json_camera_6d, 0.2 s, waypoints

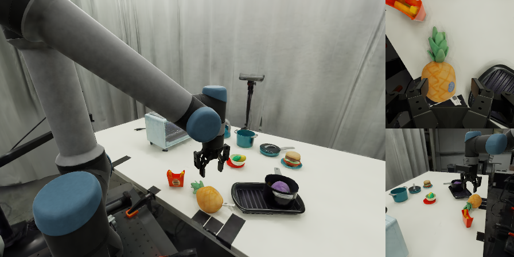R 69 156 635, 0 93 36, 89 -17 42, 66. Camera 509, -1 -93 -36
{"arm": {"position": [0.069, 0.156, 0.635], "rotation": [-0.448, -0.323, 0.834, 0.894, -0.167, 0.416], "gripper": 0.066}}

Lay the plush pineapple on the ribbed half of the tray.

{"arm": {"position": [0.044, 0.161, 0.639], "rotation": [-0.522, -0.307, 0.796, 0.853, -0.194, 0.484], "gripper": 0.066}}
